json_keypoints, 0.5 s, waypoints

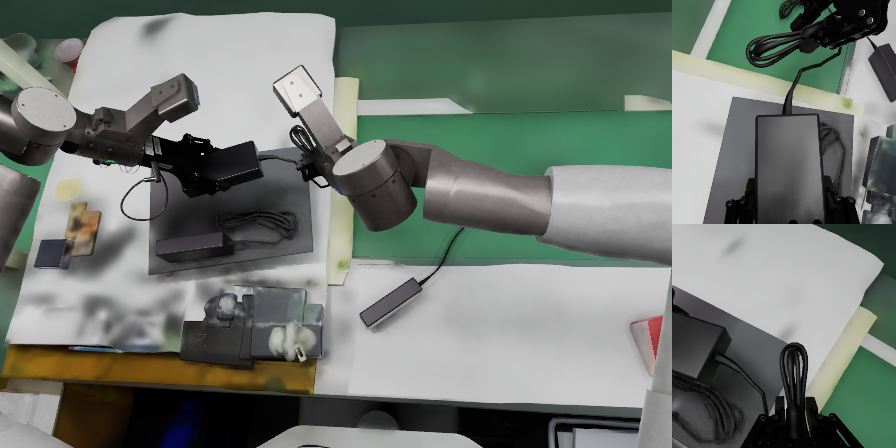R 494 111 245, 57 42 -71, 60 -80 0, 19. L 467 272 243, 18 -55 -82, -95 -31 -1, 59. Camera 148 -1 832, 35 11 -93, 4 -99 -10
{"right": {"points": [425.6, 59.8, 329.4, 482.0, 126.4, 244.7, 505.5, 95.0, 244.8]}, "left": {"points": [445.4, 338.0, 341.3, 429.6, 260.2, 242.9, 505.3, 284.5, 243.6]}}

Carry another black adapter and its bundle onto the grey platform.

{"right": {"points": [430.0, 82.6, 314.1, 486.8, 146.5, 229.3, 500.1, 131.5, 229.2]}, "left": {"points": [443.2, 362.2, 324.9, 448.0, 291.2, 226.4, 483.9, 303.9, 226.4]}}
